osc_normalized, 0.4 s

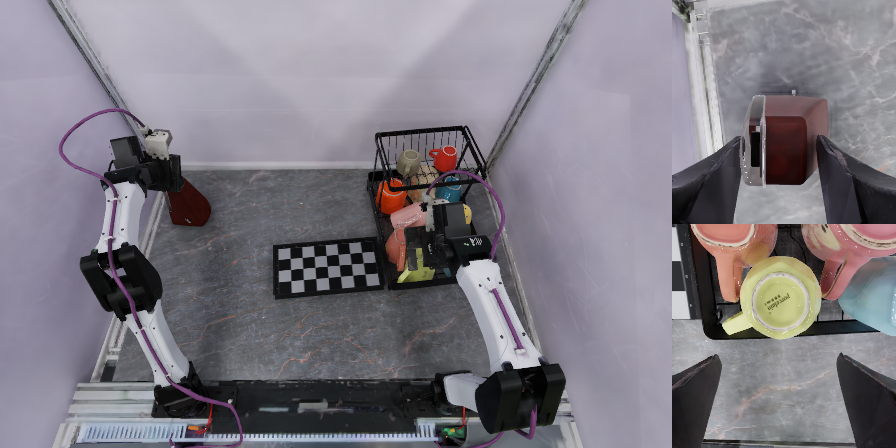R 304 -276 180, 52 1 -85, 10 -99 4, 87. L 558 433 178, 74 -4 -67, -10 -99 -6, 53. Camera -94 -40 981, 53 0 -85, 0 -100 0

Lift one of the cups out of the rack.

[0.186, 0.008, -0.212, -0.014, -0.046, 0.011, -1.00, -0.009, -0.001, 0.015, -0.003, 0.002, 0.001, -1.00]
